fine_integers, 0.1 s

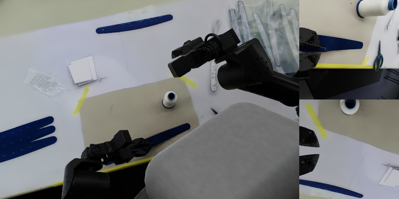R 445 -131 173, 37 25 -90, 88 23 42, 14. L 173 61 34, -8 -75 -65, -97 -9 23, 9. Camera 155 63 860, 24 -8 -97, -30 -95 0
44470,-13094,17312,17445,23425,6421,1438,17348,6079,3384,18248,-14931,5903,881

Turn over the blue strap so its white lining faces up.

44458,-13096,17305,17456,23419,6412,1522,18975,5879,4436,18124,-13902,4651,0
